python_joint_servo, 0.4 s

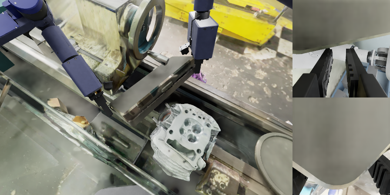R joints 46 86 1 -43 97 115 -42, 645 -230 148, -29 -17 -94, 95 -16 -27, 47. L joints -27 83 -22 -64 -127 96 -2, 503 61 122, -67 -51 -54, -50 -22 84, 13. Base. Head -6 60. Camera 330 -9 491, 50 -10 -86, -9 -99 7
right.servo_j([0.808, 1.500, 0.011, -0.750, 1.688, 2.006, -0.732])
right.gripper.move(0.047)
left.servo_j([-0.463, 1.448, -0.376, -1.124, -2.215, 1.680, -0.044])
left.gripper.move(0.013)
base.move(0.000, 0.000, 0.000)
head.move(-0.105, 1.048)

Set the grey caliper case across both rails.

right.servo_j([0.776, 1.609, 0.002, -0.564, 1.610, 1.952, -0.901])
right.gripper.move(0.044)
left.servo_j([-0.430, 1.403, -0.366, -1.164, -2.164, 1.619, -0.056])
